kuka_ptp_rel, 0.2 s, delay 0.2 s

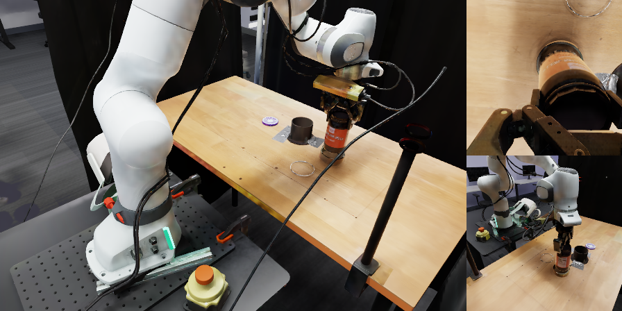R joints -9 27 6 -106 -2 136 -13, 652 -44 137, 4 1 -100, -17 99 1, 71. Camera -192 -560 674, 50 64 -58, 78 -62 0

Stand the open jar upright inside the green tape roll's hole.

PTP_REL {A1 0.09, A2 0.75, A3 -0.03, A4 0.38, A5 -0.08, A6 0.37, A7 0.09}
GRIP(30.4)
